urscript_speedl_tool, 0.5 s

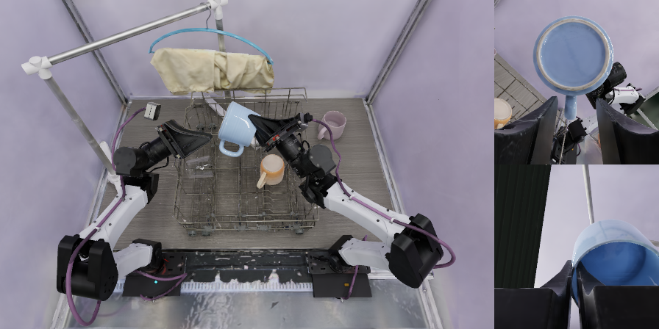R 13 538 444, -60 -37 71, -37 91 17, 6. L -116 585 423, 86 -32 40, 5 -73 -69, 45. Camera 970, -1 87 50, 100 1 0

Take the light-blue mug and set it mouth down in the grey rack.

speedl(in_tool([0.002, 0.002, 0.000, 0.00, 0.00, 0.00]), a=5) # right
rq_move(255) # right
speedl(in_tool([-0.047, -0.006, 0.048, -0.01, 0.01, 0.01]), a=5) # left
rq_move(129) # left
